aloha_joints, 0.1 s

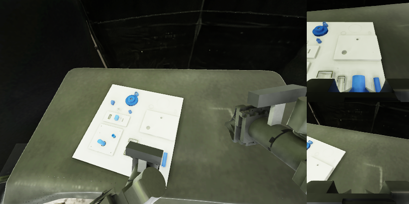R joints -3 67 53 -24 -10 -8, 332 -248 159, 78 12 -62, 16 -99 1, 30. L joints -55 85 37 4 -31 -27, 254 10 39, 77 -21 -60, -26 -97 0, 27. Camera 189 -28 543, 51 5 -86, 1 -100 -5
[-0.960, 1.482, 0.642, 0.069, -0.535, -0.463, 0.37, -0.060, 1.178, 0.917, -0.420, -0.168, -0.143, 0.41]

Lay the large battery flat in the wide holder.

[-0.902, 1.356, 0.697, -0.082, -0.492, -0.410, 0.00, -0.060, 1.178, 0.917, -0.420, -0.168, -0.143, 0.41]
